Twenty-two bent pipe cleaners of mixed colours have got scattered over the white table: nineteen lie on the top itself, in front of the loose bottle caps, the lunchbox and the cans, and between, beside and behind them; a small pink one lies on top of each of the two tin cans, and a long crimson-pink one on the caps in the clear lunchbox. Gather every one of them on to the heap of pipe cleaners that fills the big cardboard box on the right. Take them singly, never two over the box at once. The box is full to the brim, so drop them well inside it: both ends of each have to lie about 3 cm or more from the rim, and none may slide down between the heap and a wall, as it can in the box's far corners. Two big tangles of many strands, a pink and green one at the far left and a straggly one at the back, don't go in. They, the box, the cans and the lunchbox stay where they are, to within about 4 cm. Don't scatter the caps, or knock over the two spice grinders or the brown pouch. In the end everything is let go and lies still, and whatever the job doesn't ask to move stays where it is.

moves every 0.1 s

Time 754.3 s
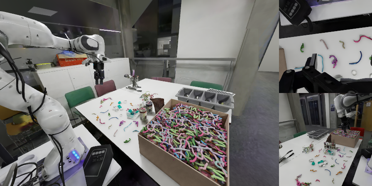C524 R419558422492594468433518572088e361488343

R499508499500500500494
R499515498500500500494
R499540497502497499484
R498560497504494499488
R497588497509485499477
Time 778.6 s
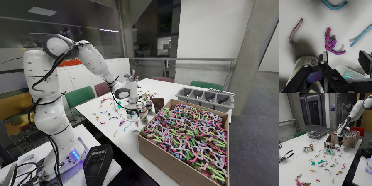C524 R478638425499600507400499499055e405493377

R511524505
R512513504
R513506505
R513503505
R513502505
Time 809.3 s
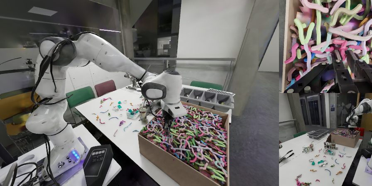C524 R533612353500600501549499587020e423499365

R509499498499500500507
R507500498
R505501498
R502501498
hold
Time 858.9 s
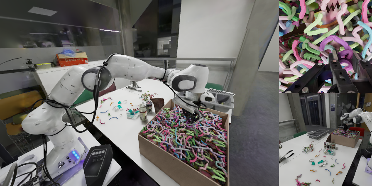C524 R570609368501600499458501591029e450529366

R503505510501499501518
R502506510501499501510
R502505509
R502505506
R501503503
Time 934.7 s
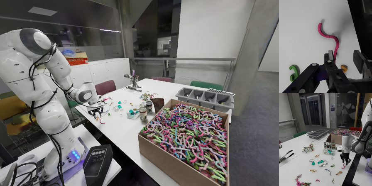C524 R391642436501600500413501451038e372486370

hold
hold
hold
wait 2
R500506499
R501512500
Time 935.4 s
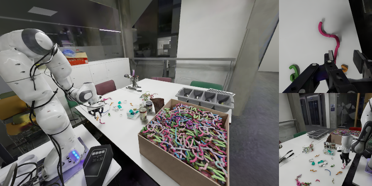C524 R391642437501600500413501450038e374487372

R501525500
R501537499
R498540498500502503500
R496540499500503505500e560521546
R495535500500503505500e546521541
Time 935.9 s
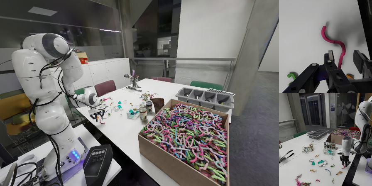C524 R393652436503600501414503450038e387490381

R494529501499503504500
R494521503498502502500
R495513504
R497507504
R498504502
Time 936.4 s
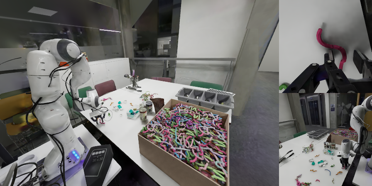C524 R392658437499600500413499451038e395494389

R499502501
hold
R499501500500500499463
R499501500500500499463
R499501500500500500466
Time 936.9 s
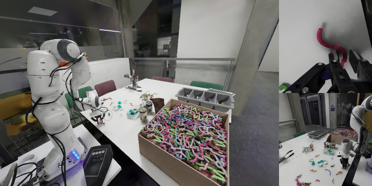C524 R392658437500600500413500451020e395494390

R499501500500500500476
R499501499500500500486
R499501499500500500494
R499501499500500500494
R499501499500500500495
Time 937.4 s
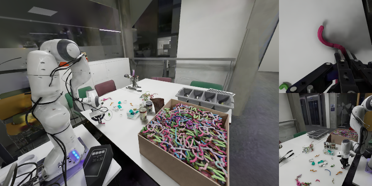C524 R392658437501600500413501451006e394494390

hold
hold
hold
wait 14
R500494498
R502487497
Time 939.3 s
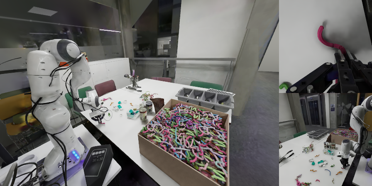C524 R391658438500600501413500452006e393494389

R512472490
R525458481
R547444464498498497495e411470427
R564434449498498496495e391474414
R576427437498497495495e384481407
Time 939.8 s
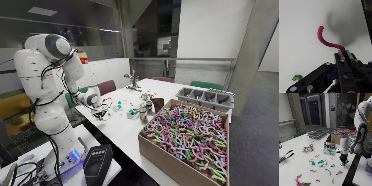C524 R398649437497600500411497454006e385489379

R583421431499497496495e385490405
R586420429501497497495e395499413
R583424432502497497495
R575436436501498497495
R568446438
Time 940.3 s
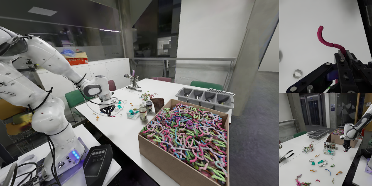C524 R429624417500600501412500453006e361487356

R567453439
R568456442
R570458444
R571460445
R571463446499498503495
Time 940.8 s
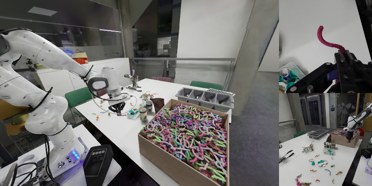C524 R456608397504600501412504453006e358487355

R572467447499498504495
R574471447499498504495
R575474448499497505495
R576478448499497505495
R577480448499497505495
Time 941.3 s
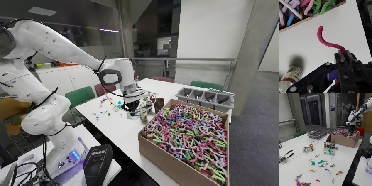C524 R484596378504600500412504453006e373485357

R579484448500497505495
R580486448500497505495
R581491448500497505495
R582495448500497505495
R581504449500497505495
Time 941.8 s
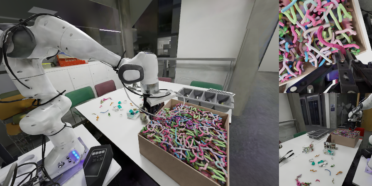C524 R513591359504600499412503453006e397488357

R581512449500497504495
R574525455501497504495
R567535461502497504495
R551541472503497504495e564537496
R538543482504497504495e552534497
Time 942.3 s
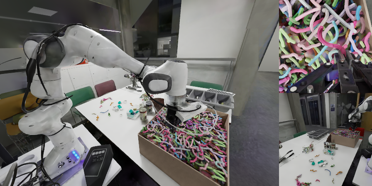C524 R537602342502600497412500453006e421498356

R525535492504497503495
R517526499504497501495
R512513503504497500495
R508504505504498500495
R505498504504498499518
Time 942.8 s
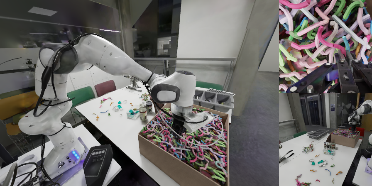C524 R541611340500600496412498453006e430504356

R504497504504498499518
R502498504505498500517
R502499504505498500507
R501499503504498500500
hold
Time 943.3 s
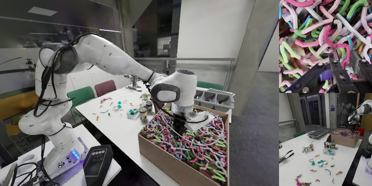C524 R542610341501600499413500451024e430504356

hold
hold
hold
hold
hold
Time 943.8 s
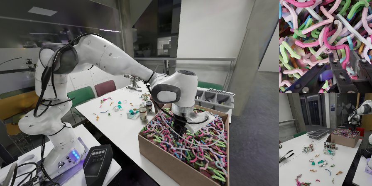C524 R542610341500600500413500451024e430504356

hold
hold
hold
hold
hold
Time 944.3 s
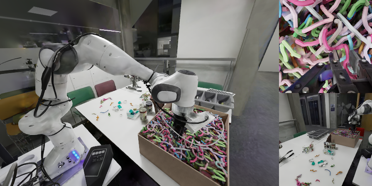C524 R542610341500600500413500451024e430504356

hold
R498493500
R497486502
R488473511
R477462520
R458458537499502500505
R440459550498503500505
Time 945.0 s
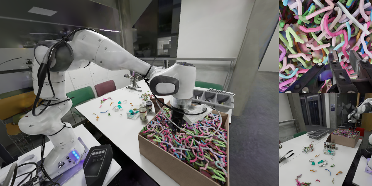C524 R539601347500600502413501450027e425500356

R424469561498504500507
R415478564497504500500
R410487563497504499505
R410493560497504498500
R412499558497505497506
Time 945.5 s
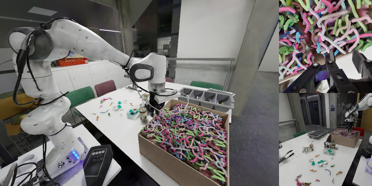C524 R513593373496600503412498453035e403489360

R415502557497505496500
R417506556497506496507
R419508555497506495500
R421511555497506495505
R422512555498507495500
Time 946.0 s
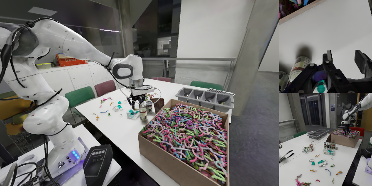C524 R485596398495600500410496458044e384485361

R424514556499507495500
R425516556500507495500
R426518556501507495500
R427520555501508495500
R429522555501508495500
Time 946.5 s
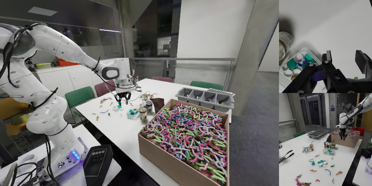C524 R457602422496600498407496463045e372485361

R431524554501508495500
R433527554502507495500e491501498
R435529553502507495500e499500503
R436533554502507496500
R438538555502506498500
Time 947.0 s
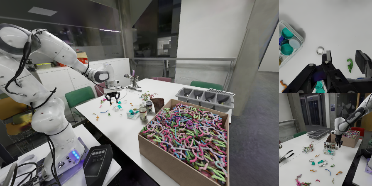C524 R431611444499600498405499468045e371486364

R440545555502506499500
R442550555502506499500
R450555551501505499500
R456559548501504499500
R468558538501503500500
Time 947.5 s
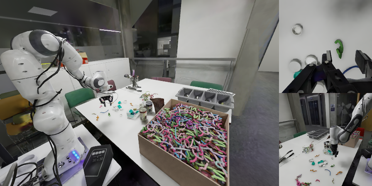C524 R410628462501600499404500472045e382488376

R476557530
R486547520
R492537513
R497523508
R498512505
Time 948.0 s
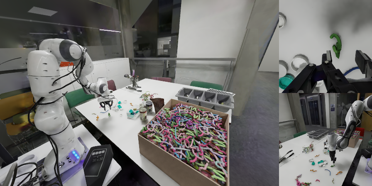C524 R405642468498600498403497474045e397494388

R499505503502500498500
R499502502502500497500
R498501500502500497500
R499501498
R499501496
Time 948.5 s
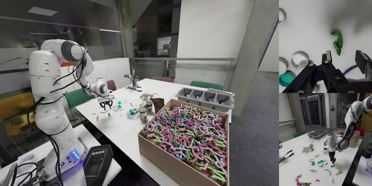C524 R404643469500600500403500474045e397495389

R501501495
R502500496
R501499497
R501498498
R500498499
R501497499
R501497499
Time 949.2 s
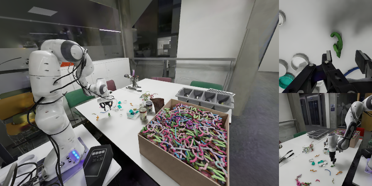C524 R405643469500600500403500475045e397494389

R500498499
hold
hold
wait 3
R500506501
R500512501
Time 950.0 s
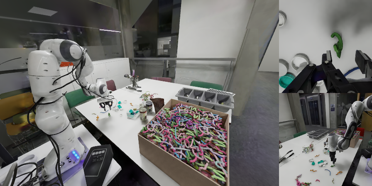C524 R405643468501600500403501474045e397494389

R500525501
R500538502500499501500
R499542503
R498543504499500503500
R499535506
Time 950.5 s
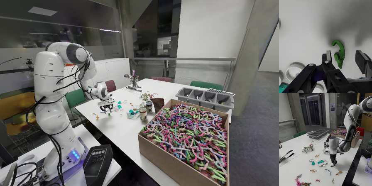C524 R405652466501600500404501473045e400498394

R500528509
R501521510
R501517509
R501514508
R501512507
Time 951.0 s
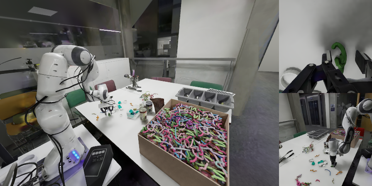C524 R405656467500600500404500473045e403501398

R501510507
R502509507
R502509506500500501460
R501509505500500501460
R501507504500500501460
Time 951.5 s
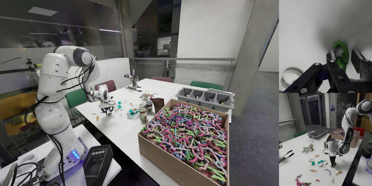C524 R405658468500600500404500474026e404502399

R500504502500500500469
R499503501500500500479
R497503499500500500481
R497502499500500501482
R497502498500500501482
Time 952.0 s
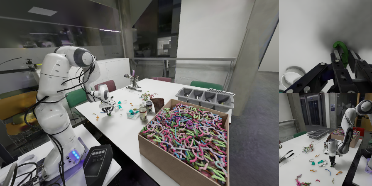C524 R405658469501600500404501474018e404502399

R498502498
R498502498
R498502498
R498502498
R498502498
R498502498
R498502498
R498502498
R498502498
R498502498
R498502498
R498502498
R498502498
R498502498
R498502498
R498502498
R498502498
R499495497
R501487496
R511472490
R521456484
R542440471
R557429457498499498490
R566427445497498497490
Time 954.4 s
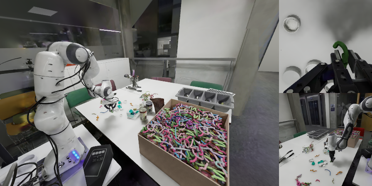C524 R417645467497600503403498475018e402496389

R568429438497498497490
R567434435497498497490
R565438436497498498490
R565443437497498498490
R565446438497498499490
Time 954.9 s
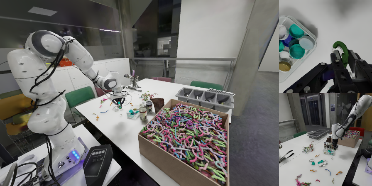C524 R446624450501600501403501475018e390488374

R566448441
R566449445
R567452448
R567454449500498503490
R567457450500498503490
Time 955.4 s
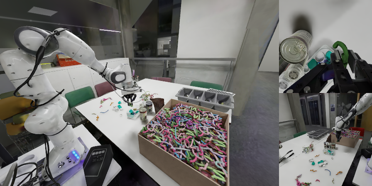C524 R474609430502600500403502476018e389487368

R568459450500498503490
R570463452500497503490
R573467453499497503490
R575471453499497503490
R577474454499497504490
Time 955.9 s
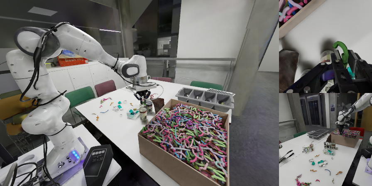C524 R503596412503600500403503476018e399489366

R578477454500497504490
R580479455500497504490
R581484454501497504490
R582487455501497504490
R583495455501497504490
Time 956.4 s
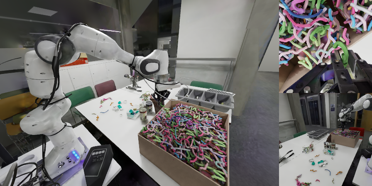C524 R533591393503600499403502477018e418497364

R583502456501496503490
R577515461501496503490
R570525465502496503490
R554533475502497503490
R541535482502497503490
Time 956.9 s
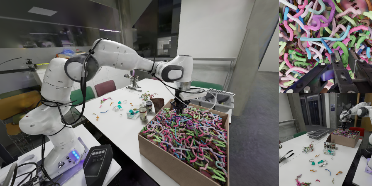C524 R558601378502600498403501476018e439513362

R526527491502497502490
R515517496502497502490
R508502499503497501490
R504493499503497501490
R501488499503497501518
